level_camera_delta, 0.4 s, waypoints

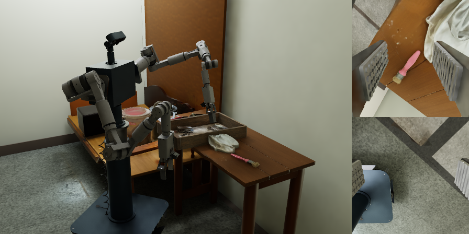R -40 749 1290, 1 100 -1, -34 0 -94, 81. L 214 659 1745, 17 91 -38, 36 30 88, 44. Camera 846, 0 34 94, 100 0 0

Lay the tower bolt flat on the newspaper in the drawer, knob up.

R500500500500500500500 L394574588522480531501
